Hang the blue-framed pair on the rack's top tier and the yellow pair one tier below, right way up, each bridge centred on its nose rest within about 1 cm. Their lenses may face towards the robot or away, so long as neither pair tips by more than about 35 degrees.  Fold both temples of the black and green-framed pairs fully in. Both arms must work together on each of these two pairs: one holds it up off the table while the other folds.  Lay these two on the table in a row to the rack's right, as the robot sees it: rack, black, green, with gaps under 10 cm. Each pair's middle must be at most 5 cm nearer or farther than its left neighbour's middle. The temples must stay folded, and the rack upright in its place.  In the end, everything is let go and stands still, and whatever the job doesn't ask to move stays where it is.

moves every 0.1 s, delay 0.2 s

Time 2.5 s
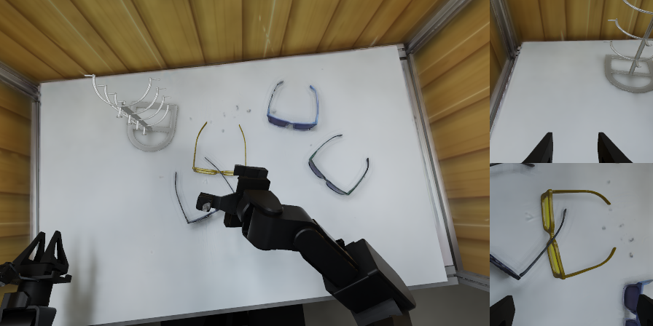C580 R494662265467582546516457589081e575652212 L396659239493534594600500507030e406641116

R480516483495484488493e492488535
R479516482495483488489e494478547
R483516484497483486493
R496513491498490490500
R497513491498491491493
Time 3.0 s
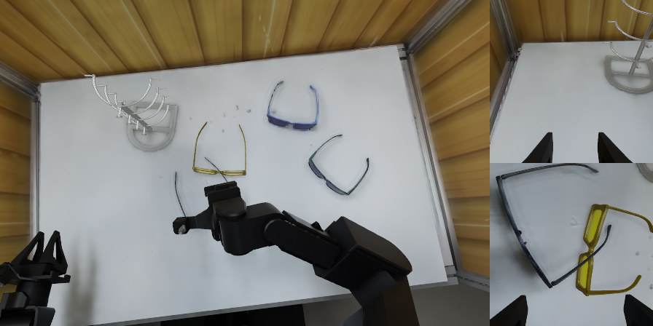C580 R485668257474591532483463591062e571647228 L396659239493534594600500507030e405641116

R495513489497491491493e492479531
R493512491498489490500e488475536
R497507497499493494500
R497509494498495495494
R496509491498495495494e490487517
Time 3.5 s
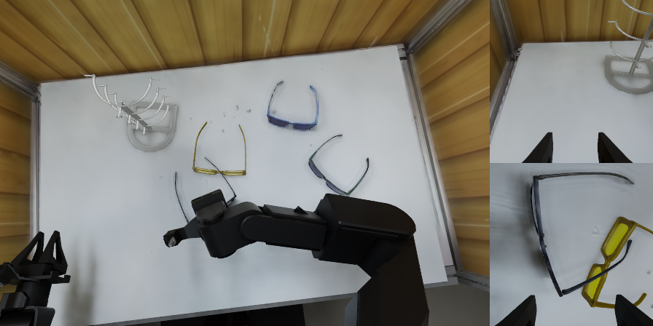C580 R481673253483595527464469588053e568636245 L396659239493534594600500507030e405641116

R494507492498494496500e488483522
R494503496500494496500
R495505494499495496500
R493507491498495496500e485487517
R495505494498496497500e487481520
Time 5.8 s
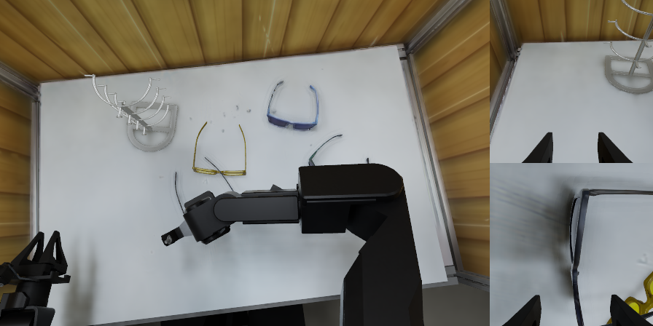C580 R479687249497600506452493587046e556622261 L396659239493534594600500507030e405641116

R504514508498500496500
R501510506
R500509503
R501508501
R501508502e494495504
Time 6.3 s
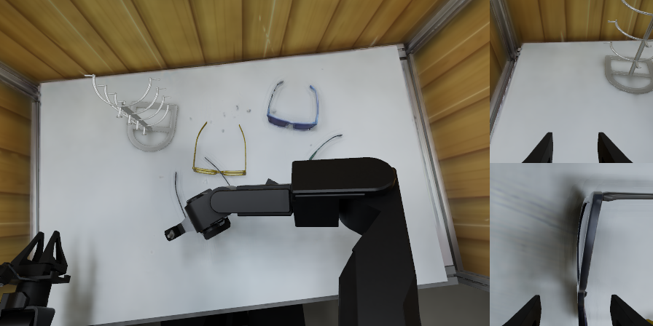C580 R480694249500600499452501588046e553620263 L396659239493534594600500507030e405641116

R501509500e494495504
R502508502
R499503505
R500501505
R499500503
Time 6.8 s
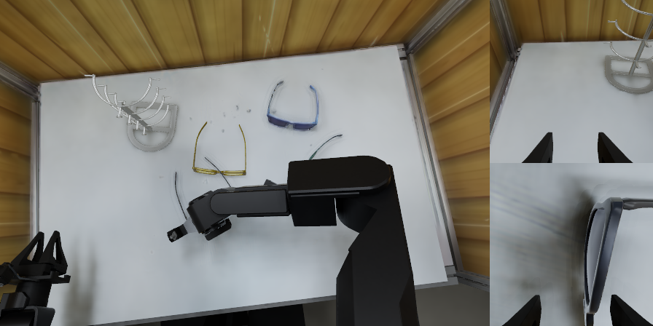C580 R480698248500600498451502587046e551620263 L396659239493534594600500507030e405641116

R499500503
R499500503
R500499503
hold
hold
R499499503501500500486
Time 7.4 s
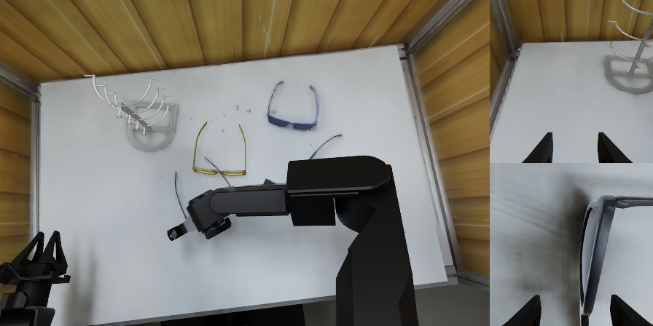C580 R480699249500600499452501587046e551620264 L396659239493534594600500507030e405641116

R498499505500500500486
R498500504500500500461
R498500503500500500469
R499500500500500500483
hold
hold
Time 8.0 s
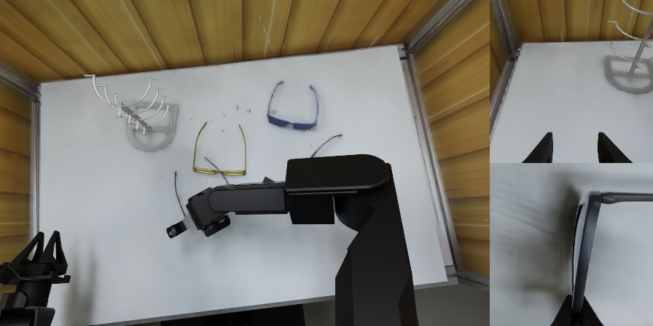C580 R480699250500600500452500588004e550619264 L396659239493534594600500507030e405641116

hold
R499492500
R499485500
R499473500501499503497
R500465500501497505497
R505468503504495510497e524477505
R511476509508493514497e533479501
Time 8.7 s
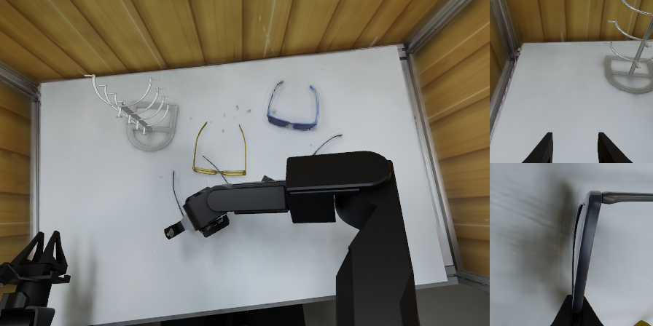C580 R479693250500600501450499587004e551617265 L396659239493534594600500507030e405641116

R517484508508491514497 L510498503500505500500
R517490502507491514497 L519497506500509500500
R514490503507491514497 L529495510500514500495
R513490501506491514497 L537494514500517499495
R511493500504495508497 L526493513501512500500
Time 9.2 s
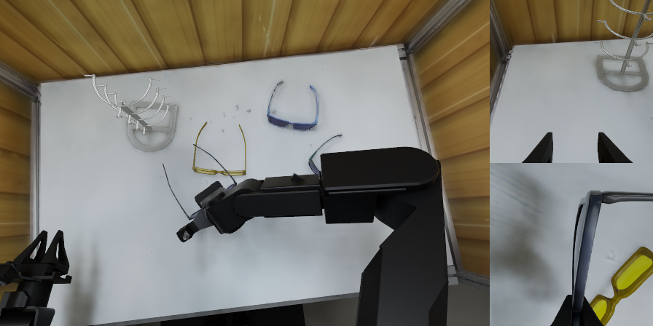C580 R482684256475596513442474577004e564610264 L400658239501534594600501499029e403640117

R510494499504496509497 L526491515502512500500
R506492501506493513497 L534493514501515499500
R511495497502496508497 L526493513502512499500
R513496500503496508497 L525492514502512500495
R508492500506492513497 L532494513501516500495
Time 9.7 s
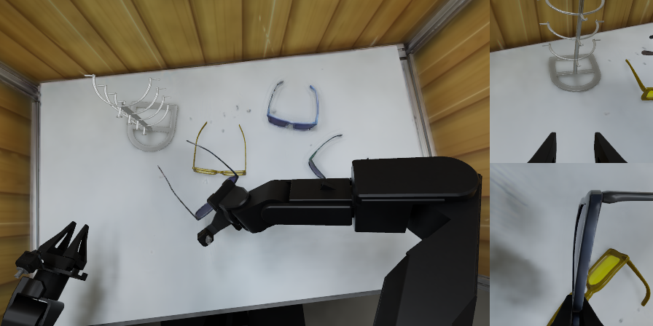C580 R485681259455588519439455565004e576607260 L414657244523535591597500476025e395641123

R511495497503496508497 L525493513502512500500
R515498499503497508497 L522495513501512500500
R507494499505493514497 L531497513500516499500
R510498497502496508497 L521497513501512500500
R517502500503497506497 L519499513500511500495
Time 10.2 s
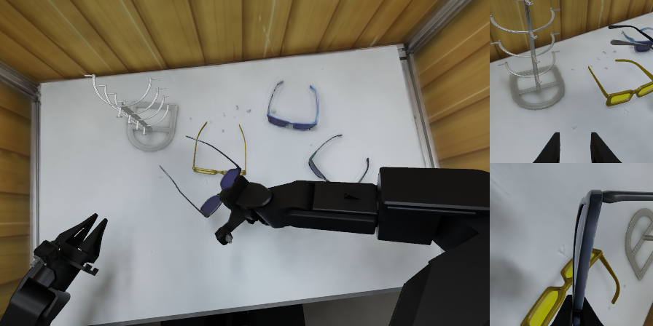C580 R486677262436574521443436552004e585605255 L428653248544534583589499454021e388643133

R510496502506493512497 L528502512498515500495
R513502502503497506497 L520499514501511501500
R520506505503498505497e517503483 L519498515501511501500
R513498504506494512497e516505482 L528503511498515500500
R514502505503499507497 L520499514500510500500
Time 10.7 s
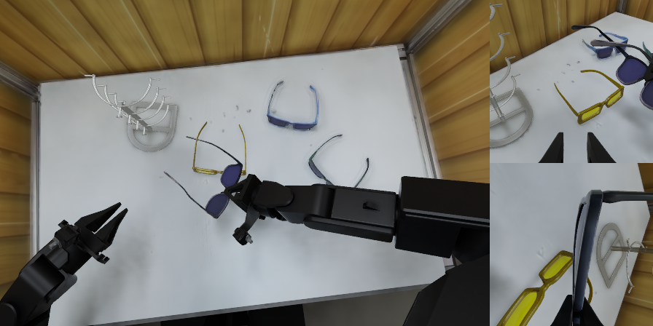C580 R489674262422560518450423539004e592604249 L440650252561533572576500435016e382646148

R517503510504499505497 L519499515500510500494
R512495509507494512497 L528502511498516500494
R514501508505497507497 L520499514500511501500
R519507510504499505497 L518498517501510501500
R514497508506495511497 L528503511499515500500
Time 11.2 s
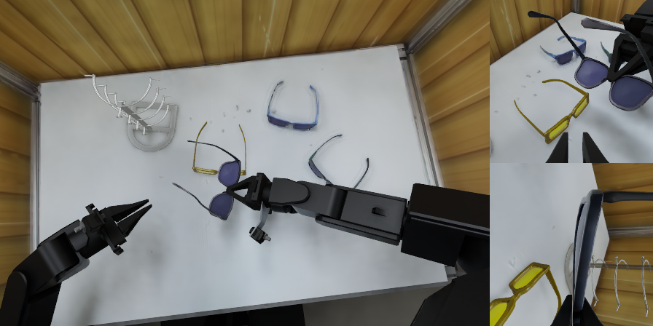C580 R491671263410542513462411526004e596606245 L453648255577533555559500419010e379648163

R514502508504498506497 L522500515500510500500
R517504511505498505497 L522497517500510500500
R515496509507495511497 L534500511498515499500
R514502509505498507497 L527497517500511499500
R513506508504498504497 L523496517500509499500
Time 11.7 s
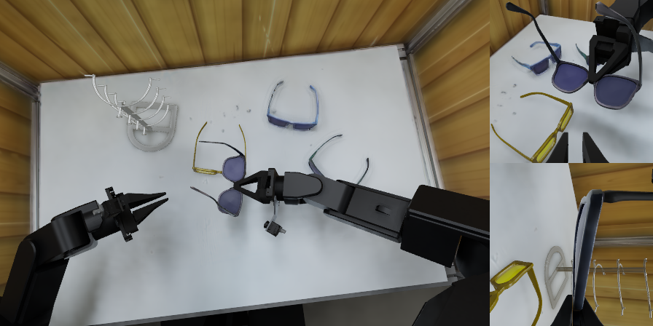C580 R495668266403524506477404514004e597608242 L463648258586535537540500408010e379648179

R509499505504496507497 L523501510498510500500
R507499507504497507497 L526498514500510500500
R505502506503498505497 L521496512500507499500
R505501505502499505497 L517499510499506499490
R505499505502499505497 L515500508499506500490
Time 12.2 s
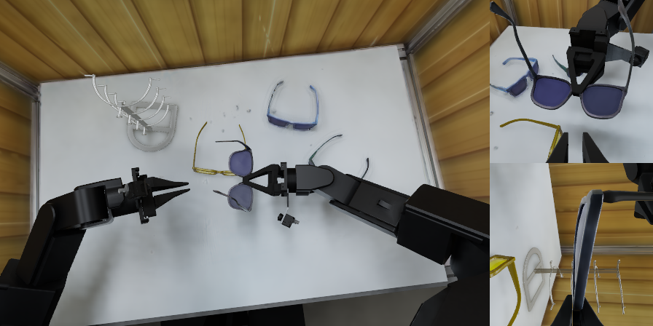C580 R500667268401513500487401505004e596611241 L473646263591534522523501403010e382648195

R504500504501499504497 L515498509500504500500
R503500504501499504497 L513498508500504499500
R503500503501499504497 L513499506500504499500
R503500503501500503497 L512499508499503500500
R504500503501500503497 L513498507500504500500
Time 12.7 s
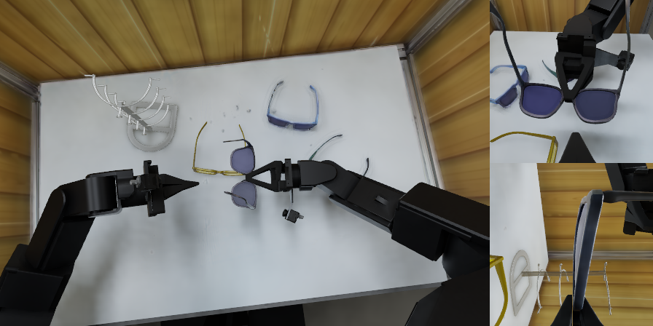C580 R501666270400505496495400500004e595613242 L478646264593534515516500401000e385648202

R503500502501500503497 L511498506500504499500
R501501502 L508499506
L506499505
L506499504
L506499504
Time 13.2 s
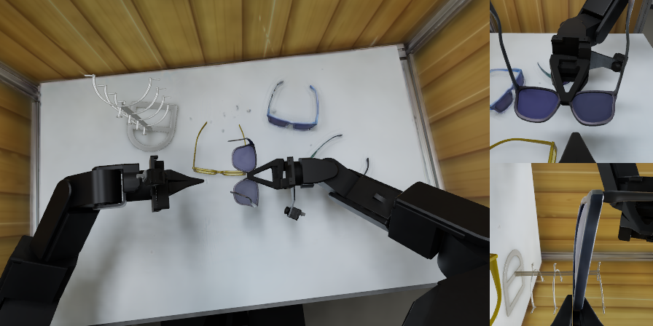C580 R502666271400502495498400498004e594614242 L480646265593535511512500401000e386647206

L504499503
L502500502
hold
hold
hold
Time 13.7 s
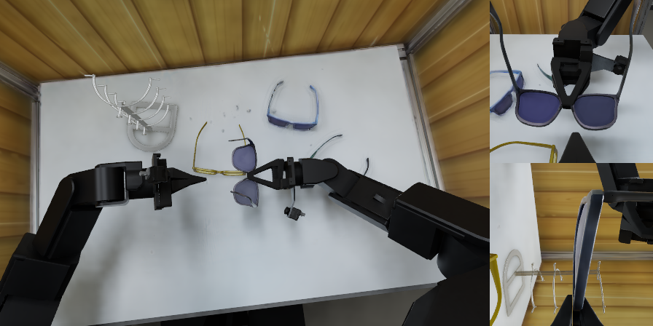C580 R502666271400501495499400499004e594615242 L481646266593534510511500401000e387647207

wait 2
L506500491
L512501483501499500500
L519501470
L524501459
L524500459501501498500
L518498469
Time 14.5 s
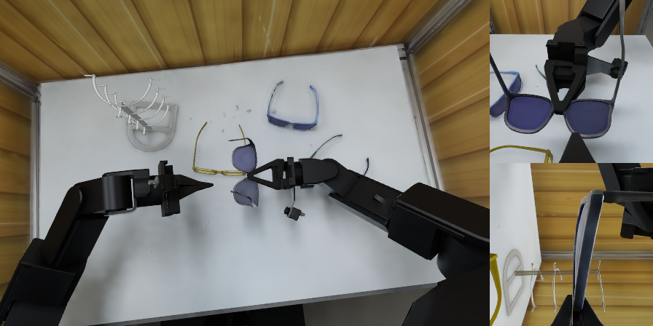C580 R502666271400501496499400499004e594615241 L485647261593535513513500401000e390650204

L523497476
L530499483501500500500
L534496481
L536496485
L535499494
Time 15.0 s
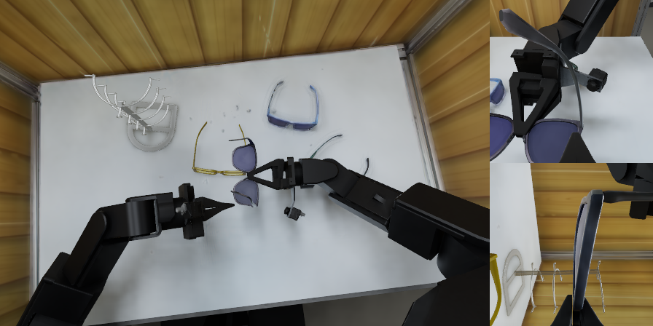C580 R502666271400501496499400499004e594615241 L497648252593535514514502401000e398656199

L525499497
L511504510
L500510525
L497516535
L497518536
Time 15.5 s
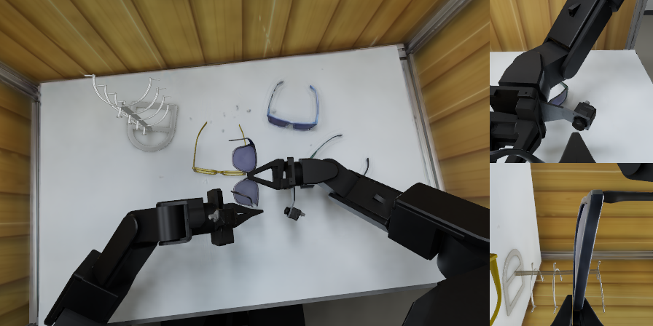C580 R502666271400501496499400499004e594615241 L509647251594532512512502401000e409659202

L496523531
L494524530499497501500
L485510526
L477495523
L468486523
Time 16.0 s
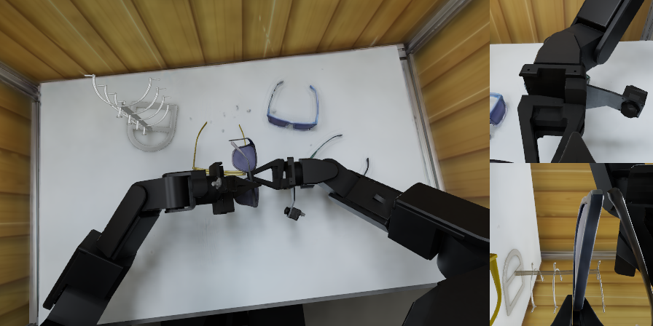C580 R502666271400501496499400499004e594615241 L509655265594533512512502401000e408656210

L460490525501498502500
L457494525500497503500
L469497519500497503500
L478497524
L483497531
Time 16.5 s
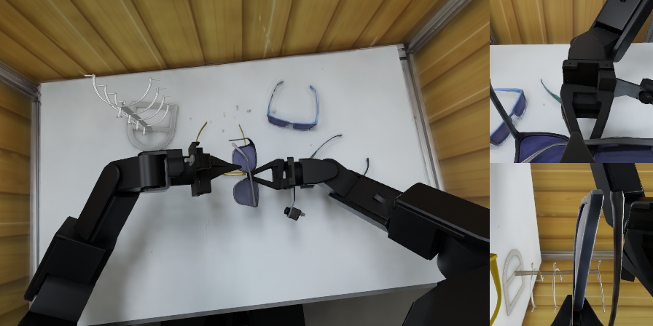C580 R502666271400501496499400499004e594615241 L497649274594532512512502401000e402650216

L482496537
L493496537
L504499536
L507499526
L519498513
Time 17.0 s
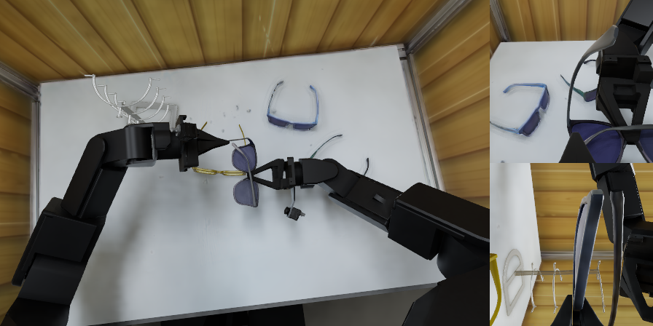C580 R502666271400501496499400499004e594615241 L493647287593534512512503401000e401644225

L527503505
L531502502
L526501492
L515504487
L507510474
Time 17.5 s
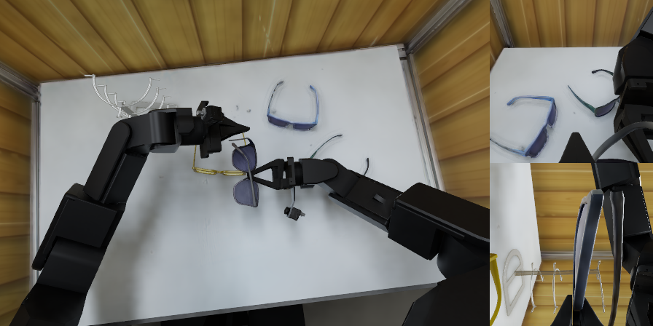C580 R502666271400501496499400499004e594615241 L504646292593533513513502401000e410643231

L507514461
L505521459
L501523466
L497522473
L495523476
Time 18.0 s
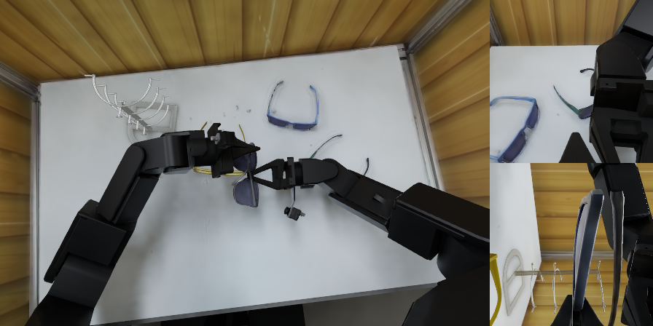C580 R502666271400501496499400499004e594615241 L509651282593533513513502401000e412650223

L494523479
L494521479
L493514486
L493507491
L492496494
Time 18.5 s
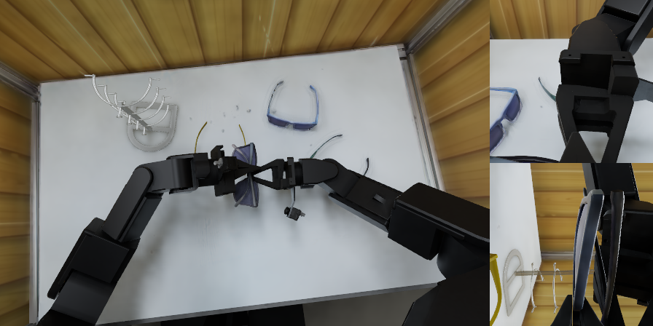C580 R502666270400501495499400499004e594615241 L509659274594532513513502401000e412654215

L489486494
L478478493500498500500
L468474493501496501500
L460478493501493502500
L459483490501493501500
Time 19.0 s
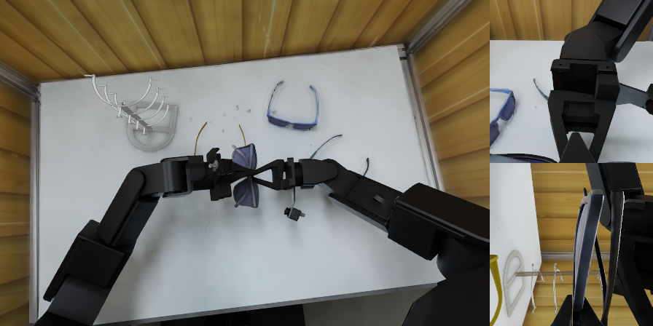C580 R502666270400501495499400499004e594615241 L506654271593534513513500401000e409654213

L460485487500494501500
L473491491501496501500
L473490492502495501500
L469489491500494501500
L459486488500493502500
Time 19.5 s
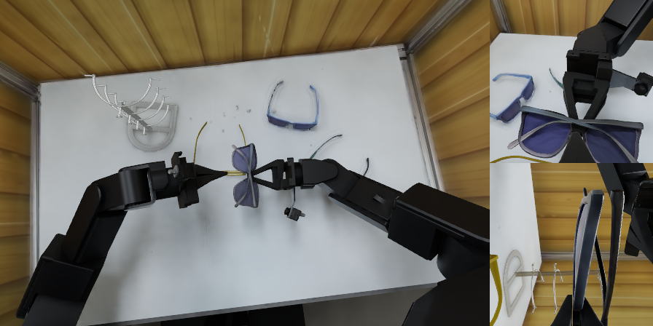C580 R502666270400501495499400499004e594615241 L491646269591535521522501403000e397653206

L470492492501495503500
L474490490501496502500
L473489490499495501500
L468488490500495502500
L471492491501496502500
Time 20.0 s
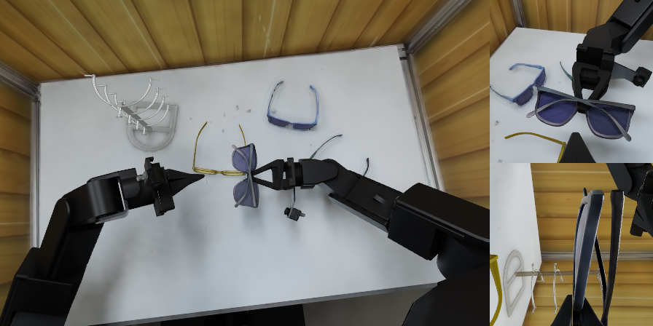C580 R502666270400501495499400499004e594615241 L479640267589537528530500405000e390651200

L482494493501497501500
L485496492
L486496492500498501500
L484497493500497502500
L486498493
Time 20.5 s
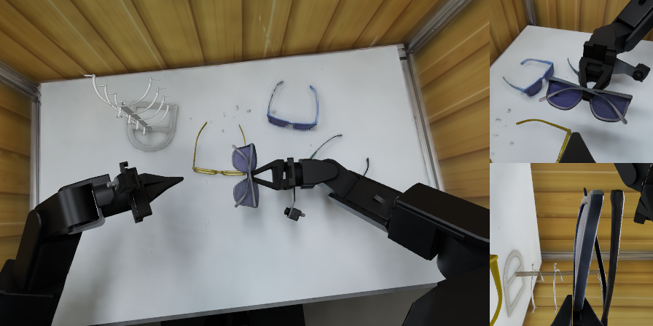C580 R502666270400501495499400499004e594615241 L471637265587537532535500406000e383649196

L488497493
L487498494500498502500
L488498494500498502500
L489497493
L491499494
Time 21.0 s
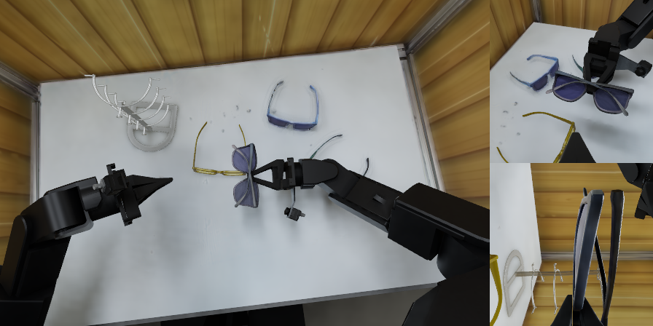C580 R502666270400501495499400499004e594615241 L466635264586538534537500407000e380647194

L493501495
L495501495
L495501495
L495501495
L495501495
L497501496
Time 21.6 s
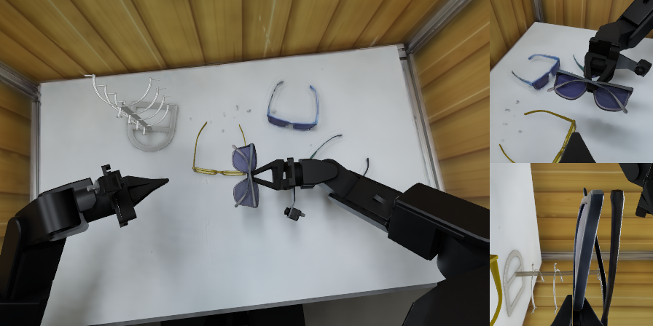C580 R502666270400501495499400499004e594615241 L465634264586538535538500407000e379646193

L498500498
hold
hold
hold
hold
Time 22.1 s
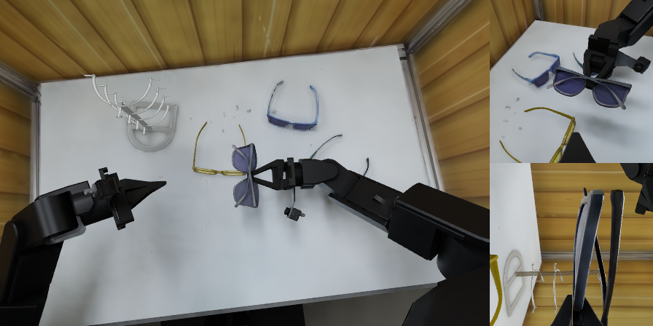C580 R502666270400501495499400499004e594615241 L464634263585539535538500407000e378646192

hold
R498503505499504499497
R496506511497507497497
R492509516496511496497
R488509520496515496497
R484508519495515496497
R482507517495514496497
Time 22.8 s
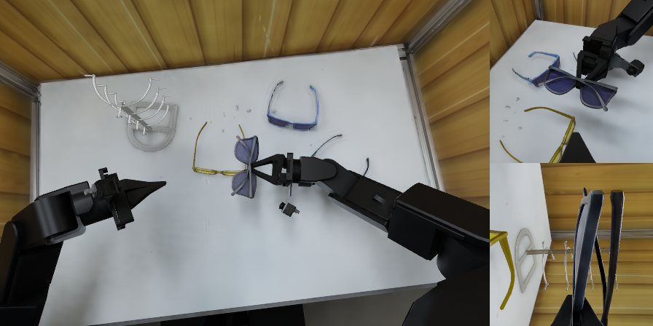C580 R502670278401507511493400504004e594615241 L464634263585539535538500407000e378646191

R483506517495515496497
R483506517495515496497
R483505517495515497497
R482505518496515497497
R482505518496515496497
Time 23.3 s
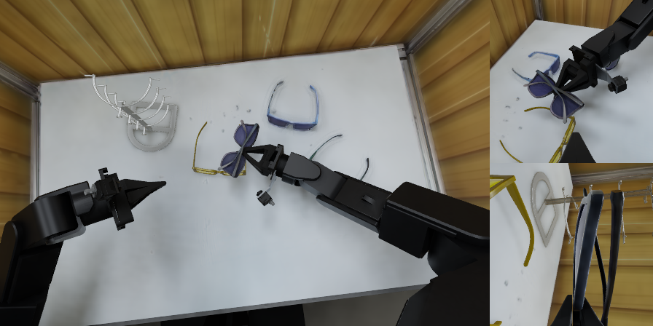C580 R498677289411520541485402517004e591617243 L464634263585539535538500407000e378646191

R482505518495516496497
R482502519495515497497e484512505
R481502520496515497497e482513506
R482503521496517498497
R482511516494516496497
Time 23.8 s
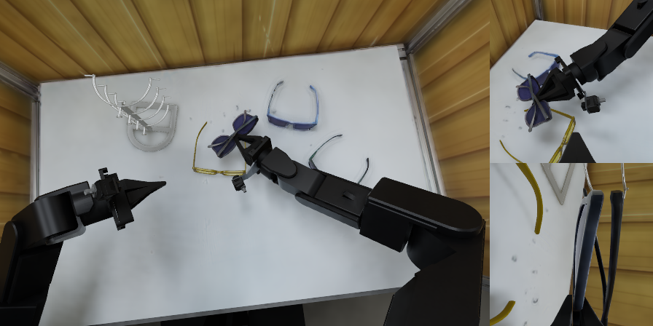C580 R494682301431533564482406530004e584621246 L464634263585539535538500407000e378646191

R485511519494516495497
R488511523495516495497
R489511525496517495497
R488509528496518495497
R487509529496518495497
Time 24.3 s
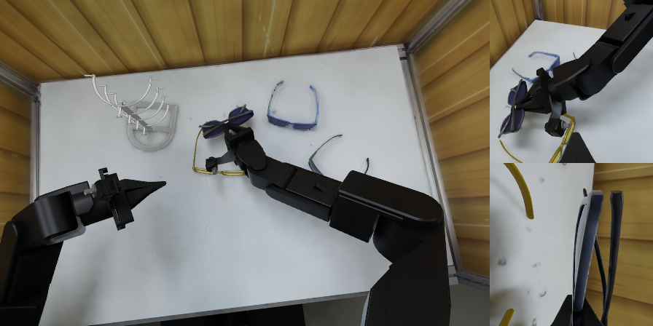C580 R489688310457546578486411544004e573627250 L464634263585539535538500407000e378646191

R488509529496517494497
R492505520498510496497
R495507516499507498497
R500512514498508497497
R501515515498509497497
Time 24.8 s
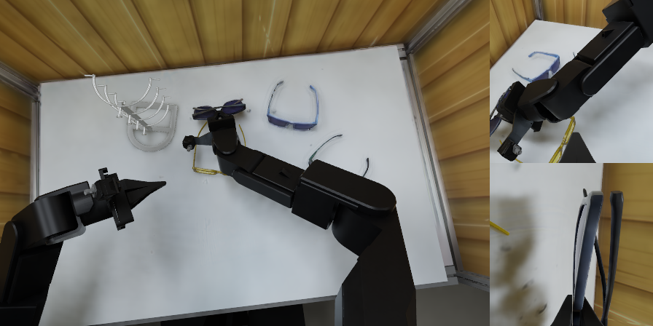C580 R483692319481554582491416553004e557631254 L464634263585539535538500407000e378646191

R494509509499505499497
R496508505
R501509503
R503510502
R499509501
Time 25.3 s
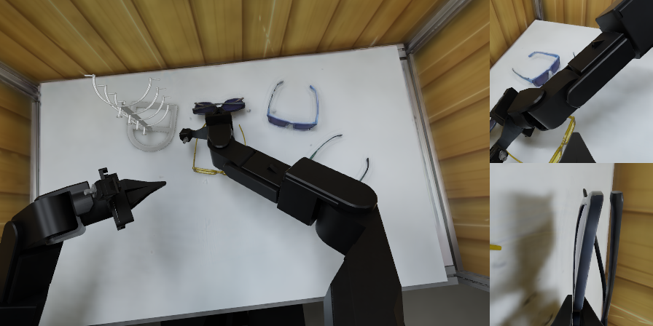C580 R483697324490556582493417555004e550633255 L464634263585539535538500407000e378646191

R497511498
R497512497
R499510497
R500507498500500499514
R498504498500499499508
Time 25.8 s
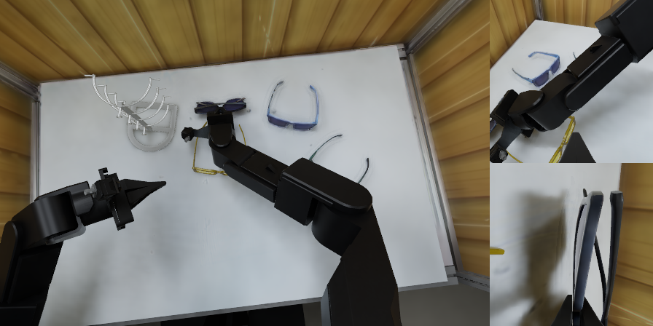C580 R483700325490556582494417555004e548634255 L464634263585539535538500407000e378646191

R497504498500499499506
R497503498
R497503498
R498502498
R499502498
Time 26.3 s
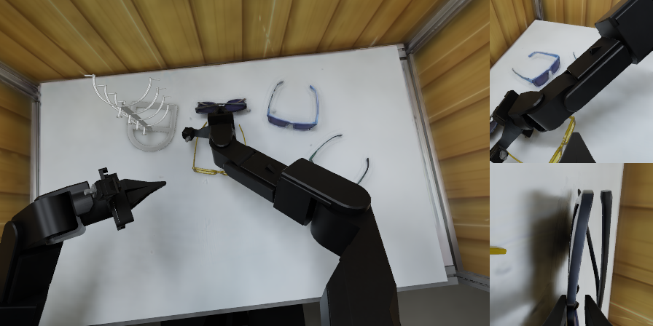C580 R483701325491555583494417555012e548634255 L464634263585539535538500407000e378646191

hold
hold
hold
hold
R501499491 L492503497500495500514
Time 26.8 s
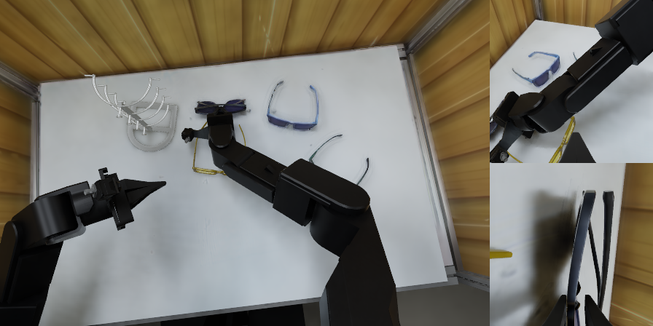C580 R483701324490556583494417555012e548634254 L464634263585539535538500407000e378646191

R502498483 L484506494500491500506
R501488472 L475511488501487500506
R505479470 L471511488501485500500
R504477478 L478507488500489500500
R504478477494497504500 L477507489501489500505
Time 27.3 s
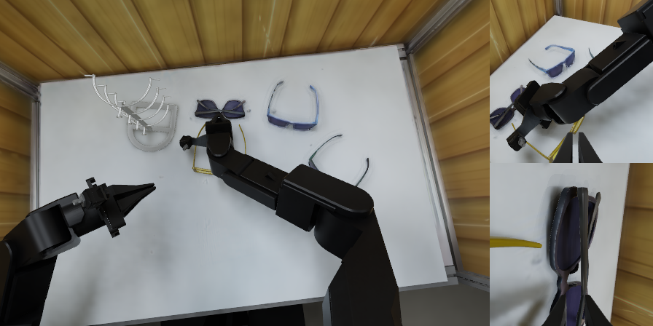C580 R483699318492556583494417556012e551635253 L456638261579539547551500414004e377647180

R506479472488497506500 L472507490502485500505
R509480482492498506500 L478510489500489500500
R510483489492499507507 L480508488500489499505
R509489486487498509507 L473506491502485500500
R507487492492498507505 L481508489500489500500
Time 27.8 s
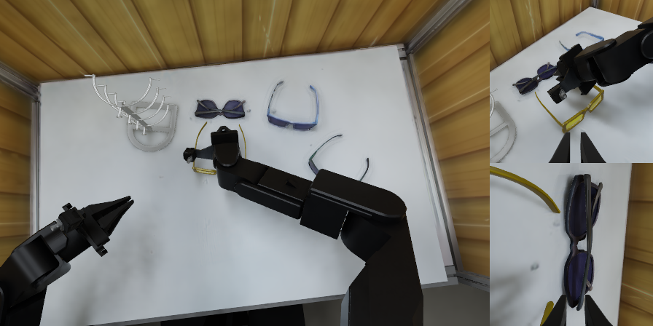C580 R486693306487566574496425566013e563632251 L444642256567538563569500427008e377646159

R513487495492500506506 L482508489500489499500
R510490488487498508505 L474504493503485498500
R509487493492498506500 L482509490499489498500
R513487496492500505505 L483510490499488498507
R510487491487499508505e520491494 L475505493503484499507
